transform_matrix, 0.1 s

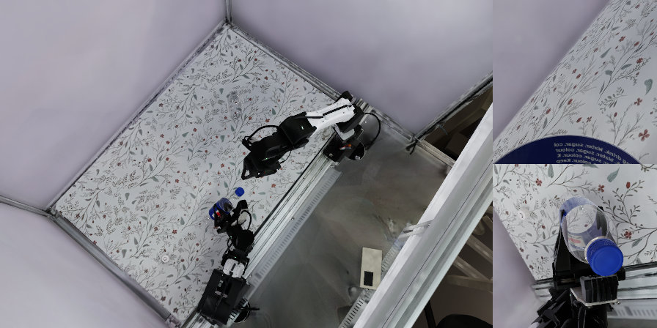R 160 32 320, 20 57 -80, -44 -68 -59, 54. L 204 151 129, 91 -39 -13, -36 -63 -69, 50. Camera -31 298 1497, 18 -23 -95, -79 -62 0
right matrix: 0.874 -0.444 0.198 0.160 -0.472 -0.676 0.566 0.032 -0.118 -0.588 -0.800 0.320; gripper: 0.054
left matrix: -0.186 -0.364 0.913 0.204 -0.674 -0.629 -0.388 0.151 0.715 -0.687 -0.128 0.129; gripper: 0.050

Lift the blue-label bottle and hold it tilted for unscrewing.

right matrix: 0.874 -0.444 0.198 0.160 -0.471 -0.676 0.567 0.032 -0.118 -0.588 -0.800 0.320; gripper: 0.053
left matrix: -0.178 -0.291 0.940 0.208 -0.605 -0.721 -0.338 0.151 0.776 -0.629 -0.048 0.154; gripper: 0.039
